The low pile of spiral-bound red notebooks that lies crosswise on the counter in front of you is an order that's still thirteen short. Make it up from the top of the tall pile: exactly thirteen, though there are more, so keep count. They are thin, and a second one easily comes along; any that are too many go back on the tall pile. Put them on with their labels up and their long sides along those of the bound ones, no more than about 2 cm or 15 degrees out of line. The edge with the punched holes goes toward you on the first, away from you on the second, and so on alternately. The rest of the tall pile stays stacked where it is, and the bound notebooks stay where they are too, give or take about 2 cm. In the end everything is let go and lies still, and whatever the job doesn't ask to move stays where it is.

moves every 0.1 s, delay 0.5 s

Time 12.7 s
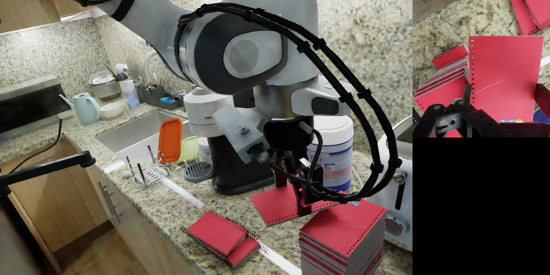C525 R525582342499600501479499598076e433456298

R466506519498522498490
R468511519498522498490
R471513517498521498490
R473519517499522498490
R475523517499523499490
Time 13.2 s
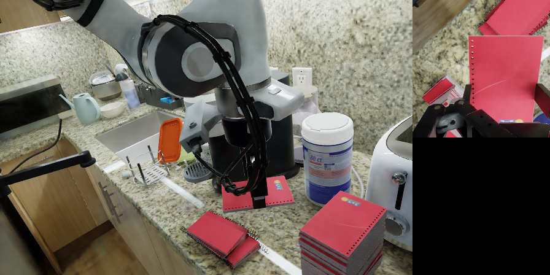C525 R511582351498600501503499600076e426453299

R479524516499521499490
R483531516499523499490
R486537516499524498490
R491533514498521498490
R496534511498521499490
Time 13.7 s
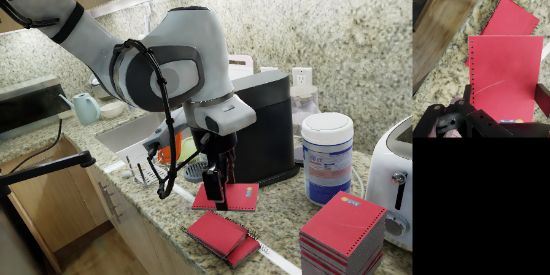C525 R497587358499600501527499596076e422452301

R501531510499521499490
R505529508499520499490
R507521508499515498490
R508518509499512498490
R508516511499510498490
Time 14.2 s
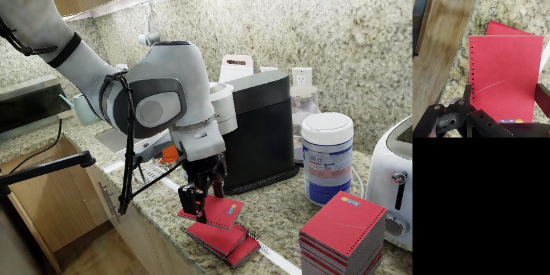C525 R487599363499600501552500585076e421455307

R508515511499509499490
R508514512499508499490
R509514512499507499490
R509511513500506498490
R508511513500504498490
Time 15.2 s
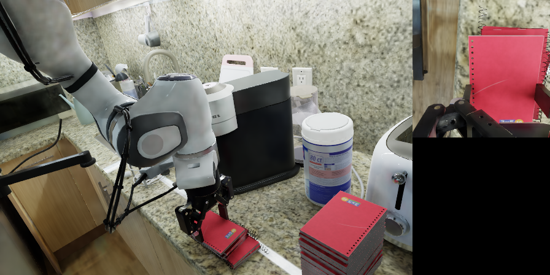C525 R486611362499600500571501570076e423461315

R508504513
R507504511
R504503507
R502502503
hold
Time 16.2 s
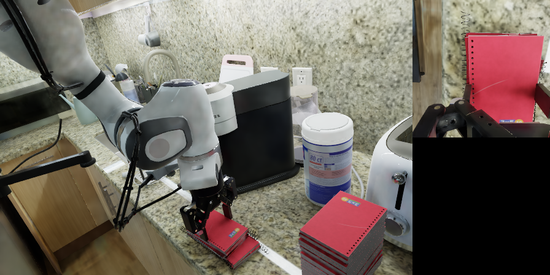C525 R488615366501600500573499568076e424465319

R498498500
R498498500
R499498500
R499498499
R500498499
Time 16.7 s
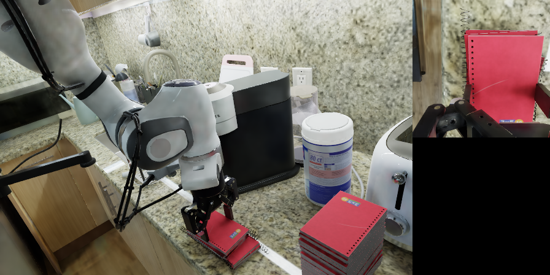C525 R488615365501600500574500567076e424465319

R500493499501500500514
R499488500501499500512
R499477500501494500512
R498467499500489501505
R499456496500482500500
R500449493500476500500
R507445487500472500500
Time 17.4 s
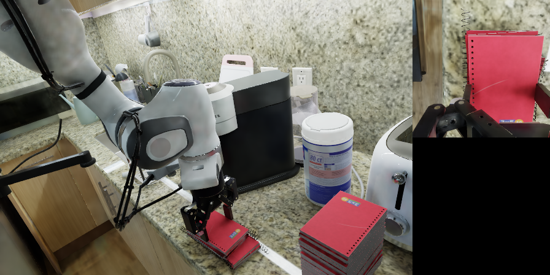C525 R488614365500600499574500567080e424464318

R511445481500471500500
R521449474500470500500
R529454469500470500500
R535465467499472499500
R539475467499473499500
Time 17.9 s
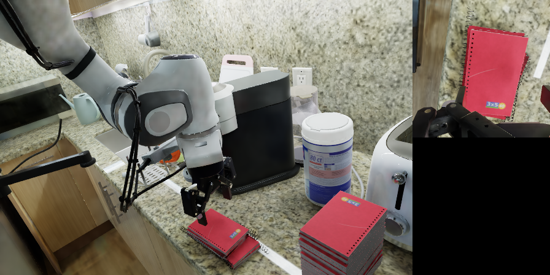C525 R490602367500600500561500579088e422459313

R534485474499478499500
R535494476499479499500
R538499477498478499500
R537502478498479499500
R542504478498479499500
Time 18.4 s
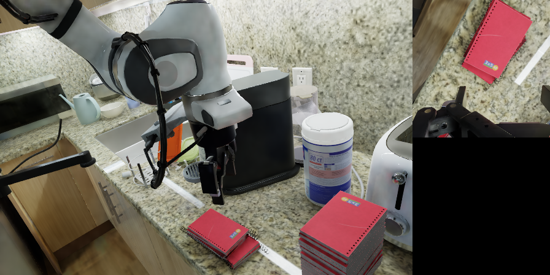C525 R499584359499600501530499595088e421451302

R545507477498478499500
R543508480498480499500
R544509479498479499500
R545510479499477499500
R540510483499480500500
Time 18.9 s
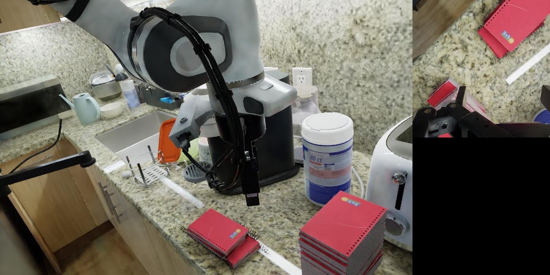C525 R511580349499600502505498600088e424451298

R539511484499480500500
R536512487499481500500
R533512489499482500500
R526512493499485500500
R523511494500486500500
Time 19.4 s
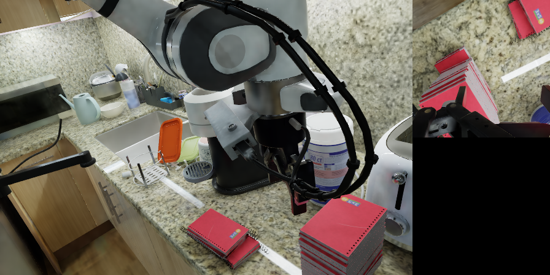C525 R524580340500600501480499598088e430454297

R521511495500486500500
R519510495500487500500
R518510495500488499500
R517510496500489499500
R515509497500491499500
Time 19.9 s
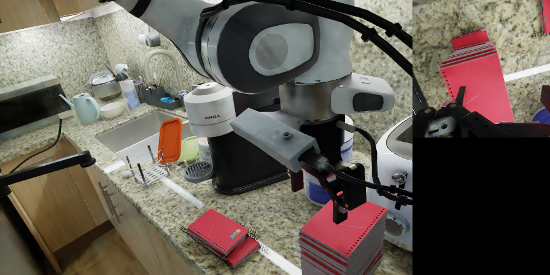C525 R534581334499600500462500592088e436458297

R515509498500490499500
R515510497499488499500
R513509498499490500500
R512509498499493500500
R510508498499496500500
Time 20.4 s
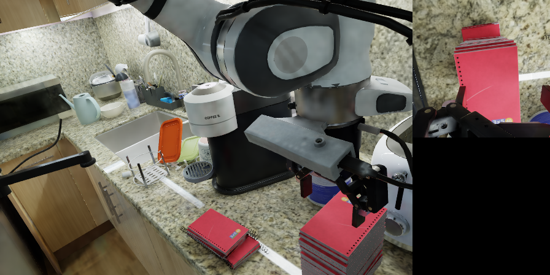C525 R538582332499600501448499585088e439460296

R509507499
R508507499
R508507499
R507507499
R506505499
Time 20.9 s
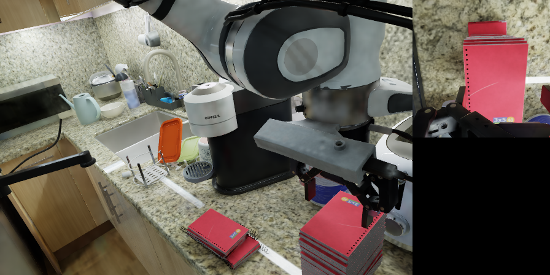C525 R540583331499600501440499580088e441461296

R504503500
hold
hold
hold
hold
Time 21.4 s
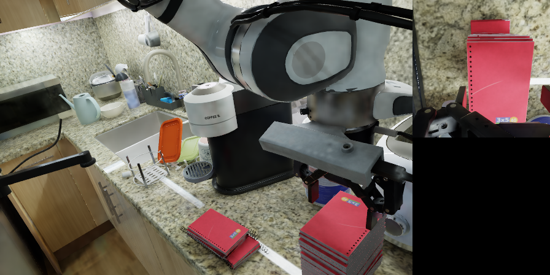C525 R541584331499600500439499579088e442462296

hold
hold
hold
hold
hold
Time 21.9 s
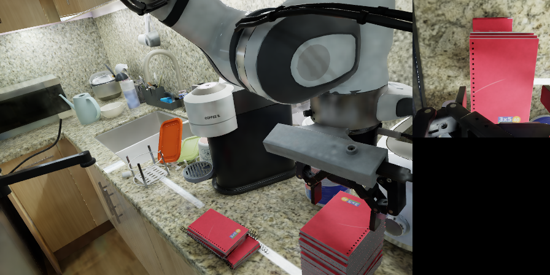C525 R542585331499600500438499579088e443463296

hold
R500503500
R502506501
R502508501
R502510501
R502510502
R502509502
R503507502
R503506502
R503505502
R503504502
R502504502
R502503502
R501501502
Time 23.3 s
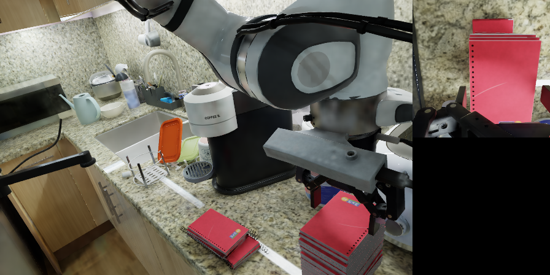C525 R542587331499600499438500579088e444464296

hold
R501499501501501500478
R501499501501501500478
R500500501501501500480
R500500501500500500490
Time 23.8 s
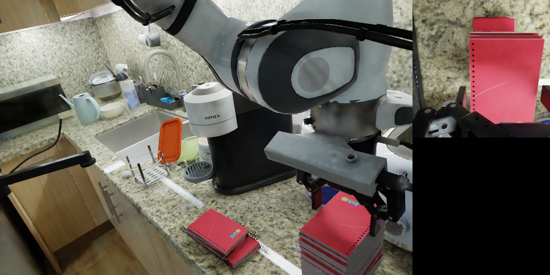C525 R543588331499600499438500578088e444464297

R500499500500500500460
R500497500500500500460
R498494501500495500460
R497491501500491500490
R491487504500483500490
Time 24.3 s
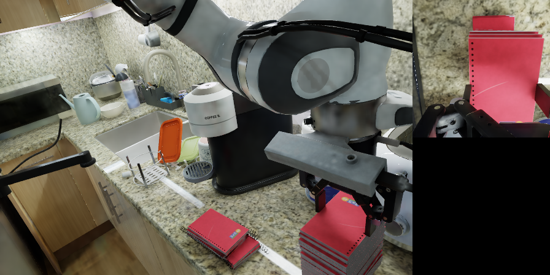C525 R543588331500600500438500579076e445464297

R485484506500478500490
R476482509500474500490
R468482509499473500490
R458485510498472500490
R452488511498471500490
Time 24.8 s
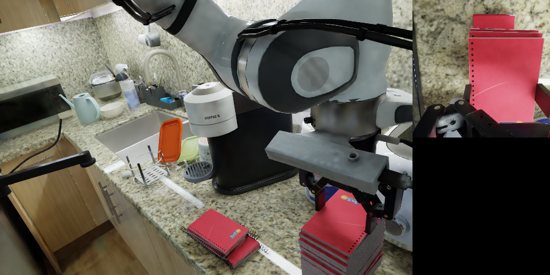C525 R543588332500600500436500577076e445464297

R448491513498472500490
R447493514498472500490
R457494507498479499490
R457494508499479499490
R456494508499478498490
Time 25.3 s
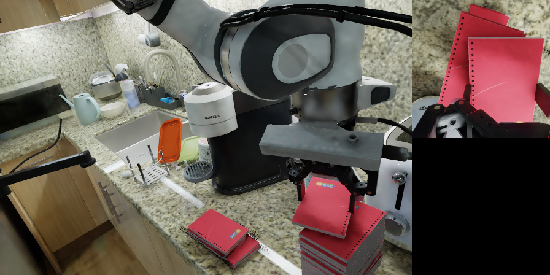C525 R537584339500600501416499553076e441461296

R462494505499481498490
R458495508498480498490
R455497510498478498490
R461497507498481498490
R459502508499480498490
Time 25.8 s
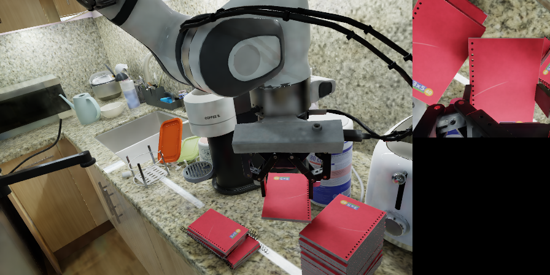C525 R525583347498600501405498530076e436457295

R458507508499478498490
R464507504499481498490
R463512505498480498490
R463516506498478498490
R469514504498481498490
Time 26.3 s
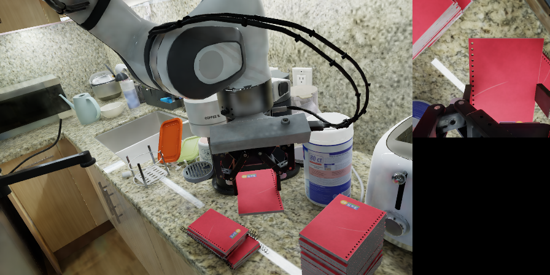C525 R511584355498600501400498505076e431454295

R469520505499480498490
R471527506499477498490
R477524503499481499490
R479529503499479499490
R482530503499478499490
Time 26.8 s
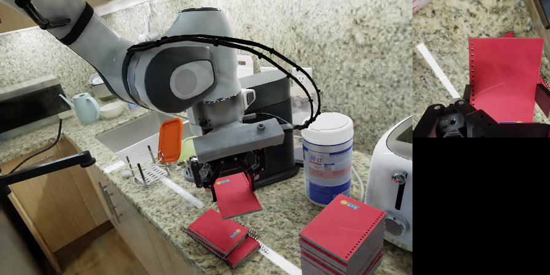C525 R499589361498600501402499482076e430453297

R486525501499481498490
R488525499499481498490
R491523497499481498490
R493521496499481499490
R494516496499486499490
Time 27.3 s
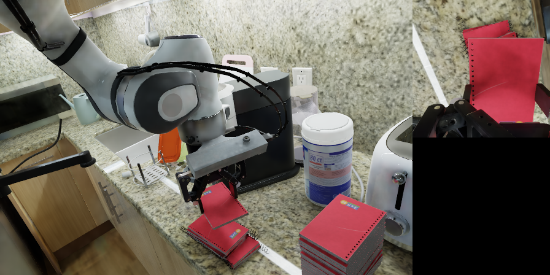C525 R491597365498600501408499461076e431455300

R496513496499488499490
R498511496499490499490
R499511496499491499490
R499511497500491499490
R500510497500492499490
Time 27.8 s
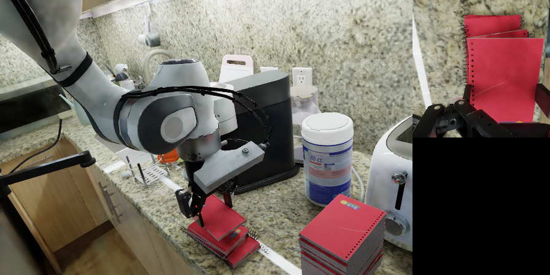C525 R488606366499600501418499443076e434459303

R500510497500494499490
R500510497499495499490
R500507498499496499490
R501505498499496499490
R501502499500497499490
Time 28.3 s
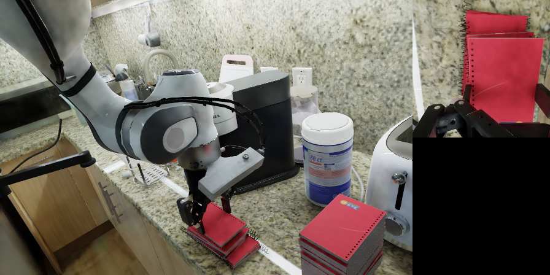C525 R487610366499600500423499436076e436461304

R501501499500497499490
R501501498500497499490
R500501498499497499490
R500501498
R500501498
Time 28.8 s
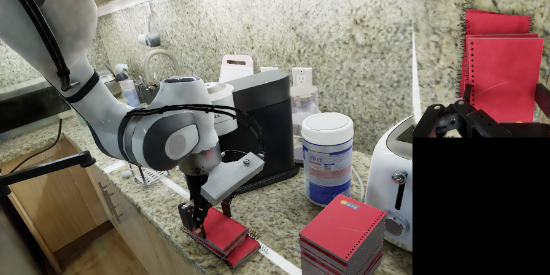C525 R487613365499600500425499434076e437463305

hold
hold
hold
hold
R500496499500500500514
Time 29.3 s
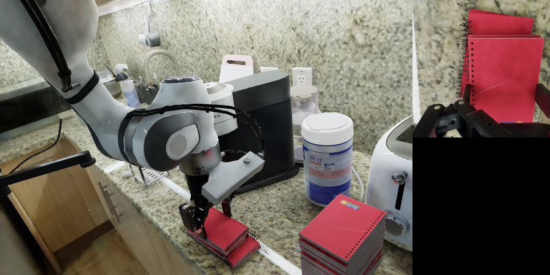C525 R487613365500600500426500433076e437463305

R500493499500500500512
R500483499500505500512
R499474499500509500507
R500463498500517500500
R499455496500523501500
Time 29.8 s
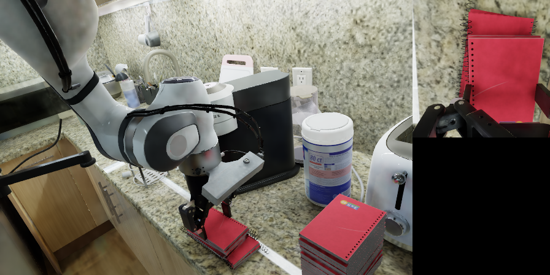C525 R487613365500600500427500432076e437463305

R501449490499527502500
R504446485498529502500
R510447480498529502500
R513449478498530502500
R518455476499530502500
